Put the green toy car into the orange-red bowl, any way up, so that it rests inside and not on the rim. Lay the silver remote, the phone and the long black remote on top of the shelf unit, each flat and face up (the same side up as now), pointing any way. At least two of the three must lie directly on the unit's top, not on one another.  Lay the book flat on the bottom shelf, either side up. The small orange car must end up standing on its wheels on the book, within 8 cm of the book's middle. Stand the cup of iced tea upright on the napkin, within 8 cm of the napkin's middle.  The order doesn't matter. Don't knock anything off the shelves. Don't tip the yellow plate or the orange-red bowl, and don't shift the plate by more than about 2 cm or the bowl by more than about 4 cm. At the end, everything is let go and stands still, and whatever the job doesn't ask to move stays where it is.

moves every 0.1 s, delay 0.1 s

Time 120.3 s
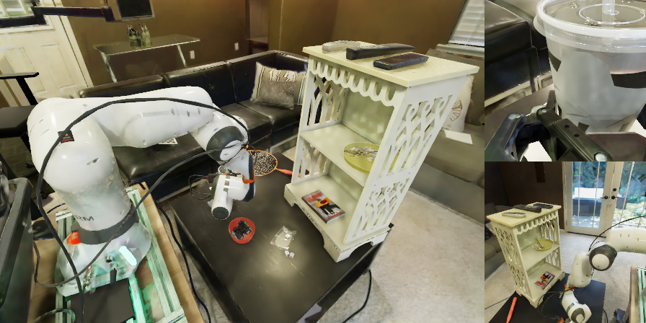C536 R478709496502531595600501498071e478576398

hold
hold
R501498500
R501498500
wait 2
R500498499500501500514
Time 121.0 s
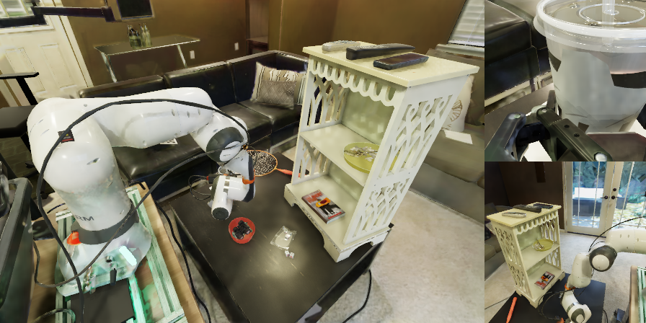C536 R478710496502531595600500497071e477577398

R500498499500501500514
R500498499500500500514
R499500498499500499507e496496506
R499502496e495496507
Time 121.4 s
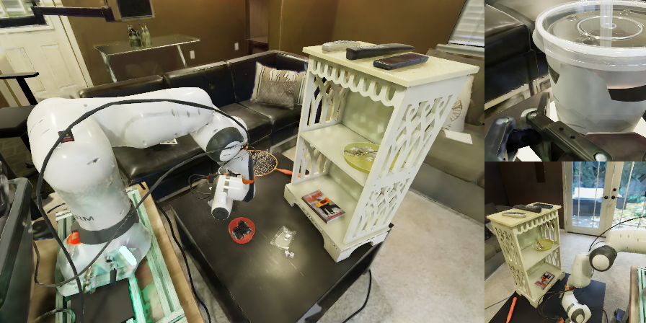C536 R479708497503530595600501497084e477576398

R497503496
R495502486
R496499478
R498496470
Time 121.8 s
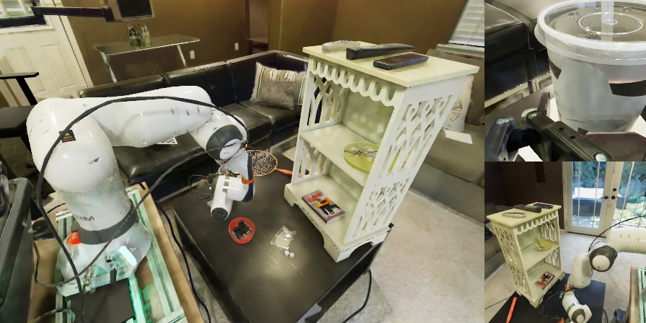C536 R479709496503531595600500496084e477575399

R500494465e508482498
R500489461e511478496
R500485458
R499480459
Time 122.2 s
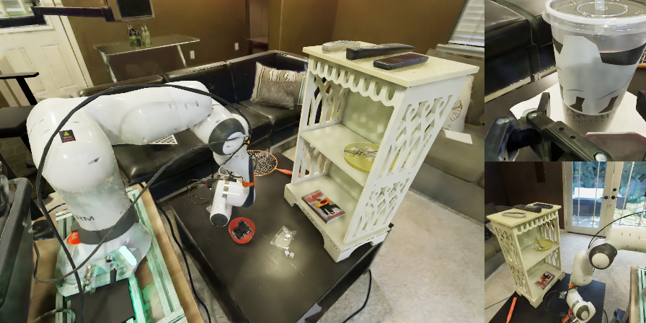C536 R478708486503531595600501497084e479572398

R499476461
R499479473
R498484484
R497489493
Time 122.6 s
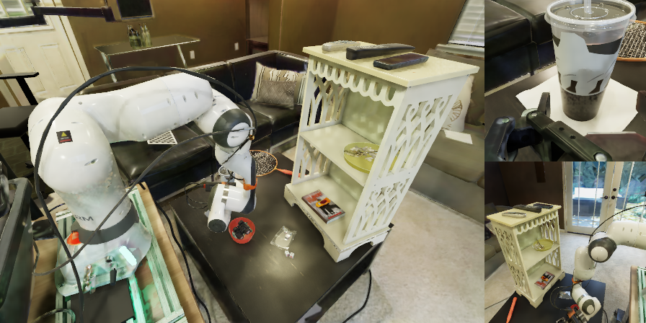C536 R479704476504532595600500496084e482566396

R497493498
R497496500
R498498500
hold
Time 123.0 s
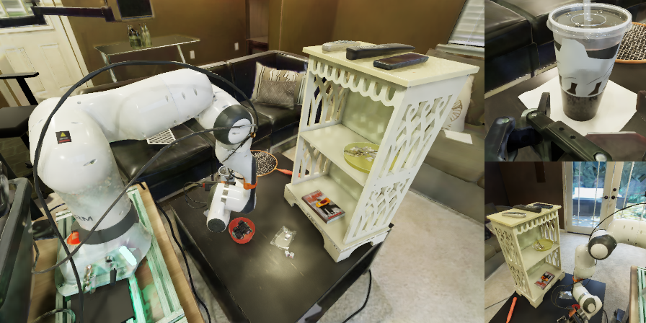C536 R478702475504532595600500496084e483563396

hold
hold
hold
hold
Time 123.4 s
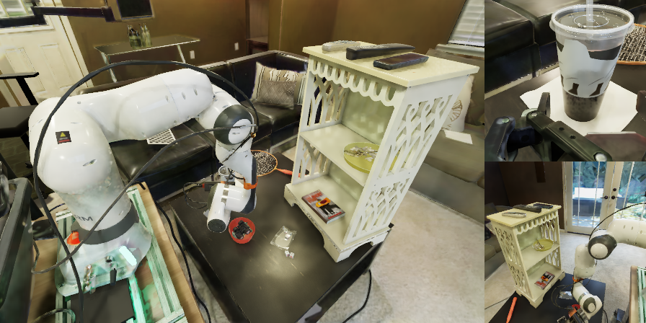C536 R478702475503531595600500497084e484563396

hold
hold
R499501501
hold
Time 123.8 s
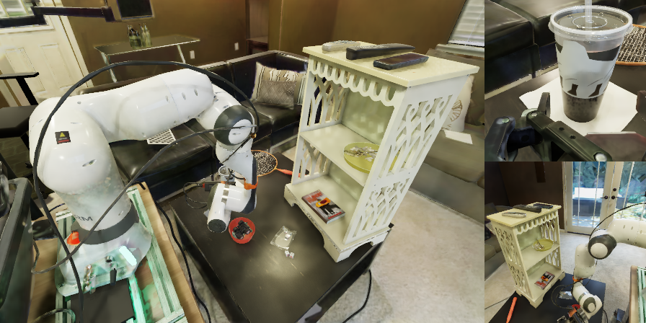C536 R478702475503531595600500497084e484563395

hold
R500502500
R500502500
R500502500
